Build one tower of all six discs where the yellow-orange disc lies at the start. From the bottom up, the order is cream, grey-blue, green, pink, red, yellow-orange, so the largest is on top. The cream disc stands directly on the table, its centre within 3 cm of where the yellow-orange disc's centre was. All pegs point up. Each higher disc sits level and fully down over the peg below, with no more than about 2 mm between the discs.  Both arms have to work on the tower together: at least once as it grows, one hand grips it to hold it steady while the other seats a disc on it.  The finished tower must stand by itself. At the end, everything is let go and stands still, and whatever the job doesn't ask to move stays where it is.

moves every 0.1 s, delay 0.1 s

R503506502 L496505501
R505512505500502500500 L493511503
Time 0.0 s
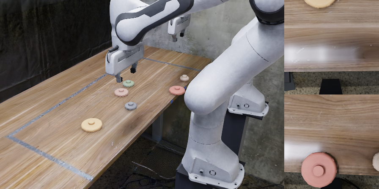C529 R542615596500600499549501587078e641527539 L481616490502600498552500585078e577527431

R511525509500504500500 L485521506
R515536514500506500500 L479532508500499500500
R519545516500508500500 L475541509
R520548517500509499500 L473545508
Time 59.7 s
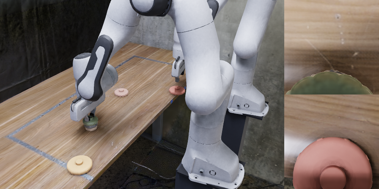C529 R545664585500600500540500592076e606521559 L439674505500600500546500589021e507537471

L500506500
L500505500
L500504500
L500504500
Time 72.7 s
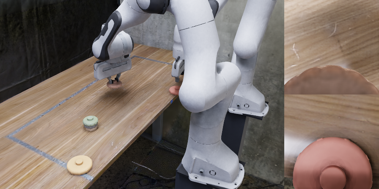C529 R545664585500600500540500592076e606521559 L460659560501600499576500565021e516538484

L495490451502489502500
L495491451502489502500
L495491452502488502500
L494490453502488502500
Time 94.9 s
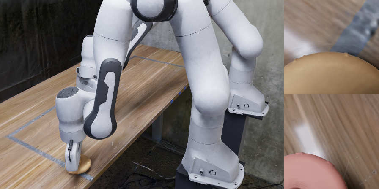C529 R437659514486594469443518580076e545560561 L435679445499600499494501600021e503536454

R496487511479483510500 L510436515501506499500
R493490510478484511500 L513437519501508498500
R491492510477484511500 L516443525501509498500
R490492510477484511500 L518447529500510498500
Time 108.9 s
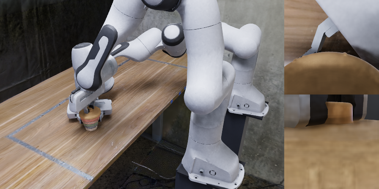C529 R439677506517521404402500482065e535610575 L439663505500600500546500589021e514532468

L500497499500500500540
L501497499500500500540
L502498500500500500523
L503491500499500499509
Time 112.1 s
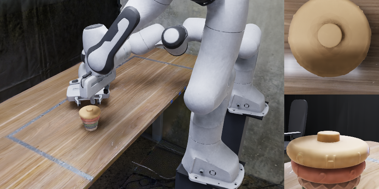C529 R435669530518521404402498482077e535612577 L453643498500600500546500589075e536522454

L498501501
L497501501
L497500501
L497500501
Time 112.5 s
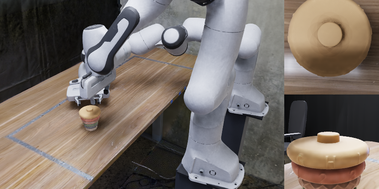C529 R435669530518521404402499482077e535612577 L453644498501600499546500589075e536522454

L498500501
hold
hold
hold
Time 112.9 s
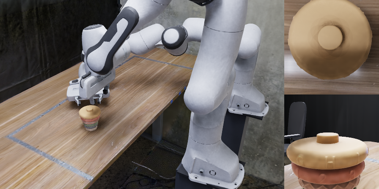C529 R435669530517521404402501482077e535612577 L452644498501600499546500589075e536522455

hold
hold
hold
hold
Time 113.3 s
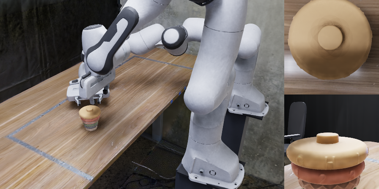C529 R435669530517521404402501482077e535612577 L452644498501600499546500589075e536522455

hold
hold
hold
hold
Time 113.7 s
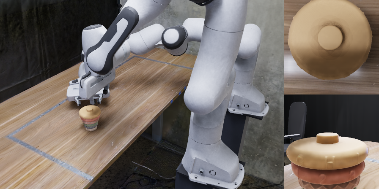C529 R435669530517521404402501482077e535612577 L452644498501600499546500589075e536522455

hold
hold
hold
hold
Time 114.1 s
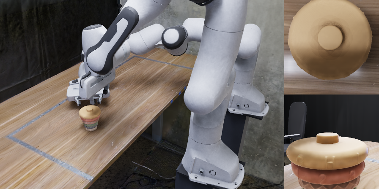C529 R435669530517521404402501482077e535612577 L452644498501600499546500589075e536522455

done
